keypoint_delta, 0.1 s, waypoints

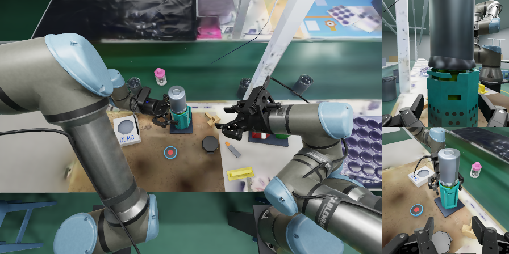R 101 529 273, -67 64 37, 49 1 87, 64. L -44 651 356, 95 -9 -29, -29 -1 -96, 88. Camera 749, -1 91 41, 100 1 0

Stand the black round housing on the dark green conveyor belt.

R499500499501501502503500502 L497474500496469503494467503
